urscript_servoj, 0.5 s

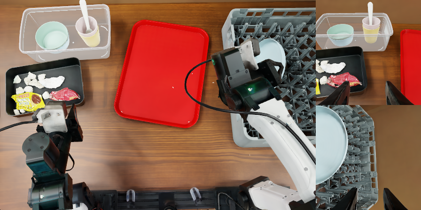R joints 21 79 65 -48 67 -14, 324 -290 281, 51 -78 -36, -7 -45 89, 29. L joints 12 23 21 -20 9 6, 248 271 218, 94 1 -34, 2 -100 0, 37. Camera 17 27 914, 32 -1 -95, -3 -100 0
servoj([0.3599, 1.3762, 1.1368, -0.8304, 1.1662, -0.2426]) # right
rq_move(177) # right
servoj([0.2173, 0.3934, 0.3690, -0.3404, 0.1597, 0.0998]) # left
rq_move(154) # left

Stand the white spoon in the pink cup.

servoj([0.3716, 1.3938, 1.1330, -0.8239, 1.1774, -0.2363]) # right
rq_move(178) # right
rq_move(152) # left
